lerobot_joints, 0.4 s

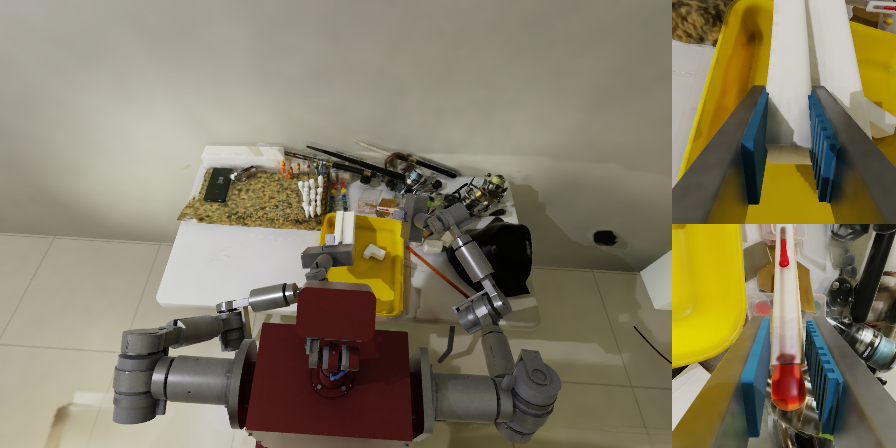R joints 158 -86 42 49 -147 60 -56, 648 -204 107, 66 16 -73, 74 -7 66, 18. L joints -118 -108 165 -86 19 90 -82, 491 12 126, 71 -15 -69, 2 -97 22, 17. Camera -165 0 1211, 56 1 -83, 6 -100 2
{"right_j1.pos": 157.6, "right_j2.pos": -85.6, "right_j3.pos": 41.6, "right_j4.pos": 48.7, "right_j5.pos": -147.4, "right_j6.pos": 60.2, "right_j7.pos": -56.1, "right_grip.pos": 24, "left_j1.pos": -118.3, "left_j2.pos": -107.9, "left_j3.pos": 165.3, "left_j4.pos": -86.2, "left_j5.pos": 19.2, "left_j6.pos": 90.3, "left_j7.pos": -81.9, "left_grip.pos": 23}

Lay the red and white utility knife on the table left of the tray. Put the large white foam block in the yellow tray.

{"right_j1.pos": 159.1, "right_j2.pos": -86.0, "right_j3.pos": 40.6, "right_j4.pos": 46.5, "right_j5.pos": -145.8, "right_j6.pos": 61.1, "right_j7.pos": -59.6, "right_grip.pos": 0, "left_j1.pos": -105.3, "left_j2.pos": -111.5, "left_j3.pos": 165.2, "left_j4.pos": -76.7, "left_j5.pos": 38.1, "left_j6.pos": 85.5, "left_j7.pos": -71.4, "left_grip.pos": 0}
